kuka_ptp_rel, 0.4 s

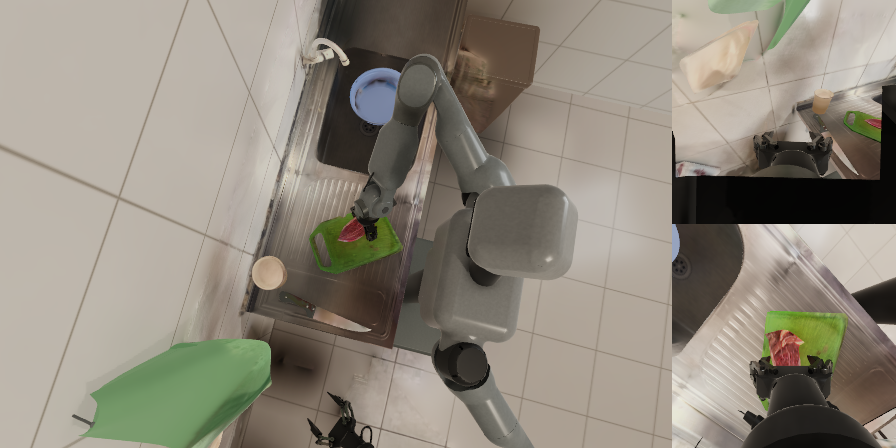R joints 61 55 -119 130 -46 28 -32, 298 -126 160, 8 7 -99, -70 72 0, 89. L joints 135 -48 -112 -123 -53 35 49, 295 443 368, 74 -32 -59, -39 -92 1, 89. Camera 315 160 1578, 5 -19 -98, -97 -25 0

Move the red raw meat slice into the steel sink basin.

R: PTP_REL {A1 -0.62, A2 0.60, A3 -0.39, A4 -0.29, A5 -0.39, A6 -0.81, A7 0.16}
